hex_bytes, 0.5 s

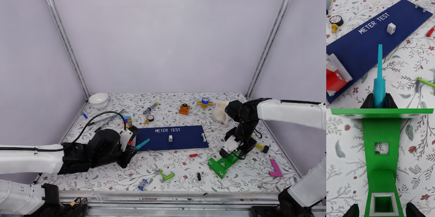R 310 589 409, 0 100 1, -57 0 82, 56. L -129 546 383, 52 62 59, 75 0 -66, 13. Camera 660, -1 64 77, 100 2 0

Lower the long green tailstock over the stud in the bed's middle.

80A7D485C8268047F85EA800800800800800800FFF
